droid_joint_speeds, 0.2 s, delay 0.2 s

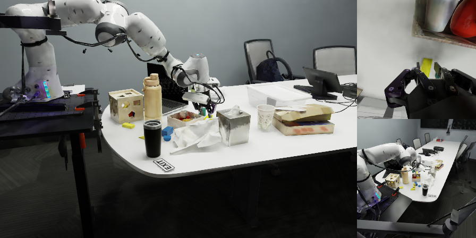R joints -28 81 32 -68 -37 151 -33, 759 -17 30, 22 19 -96, -64 77 1, 46. Camera 231 -1378 559, 25 90 -35, 96 -27 0

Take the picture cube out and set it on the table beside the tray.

[-0.01, 0.00, 0.01, 0.00, -0.01, -0.01, 0.01, 0.48]
